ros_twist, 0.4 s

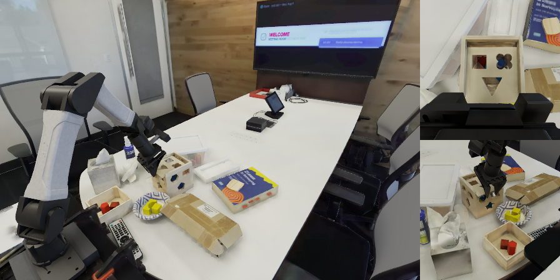R 395 160 128, 39 -7 -92, -16 -99 1, 39. Camera -10 -493 640, 70 56 -45, 62 -79 -2

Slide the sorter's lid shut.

twist: {linear: {x: 0.019, y: -0.001, z: -0.003}, angular: {x: 0.00, y: -0.01, z: -0.02}}
gripper: {position: 0.039}
